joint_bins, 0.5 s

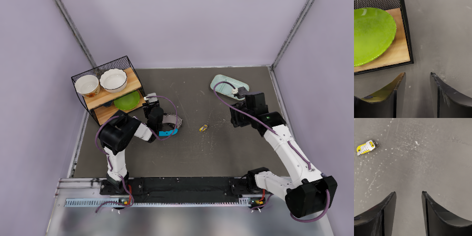R joints 15 60 54 -42 -2 -3, 266 -230 174, 62 21 -76, 32 -95 1, 36. L joints -32 110 38 57 -49 -9, 418 191 63, 93 31 -19, 30 -95 -5, 33. Camera -165 16 960, 49 3 -87, 0 -100 -3

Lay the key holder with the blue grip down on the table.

128 128 128 128 128 128 102 128 129 128 131 127 128 90
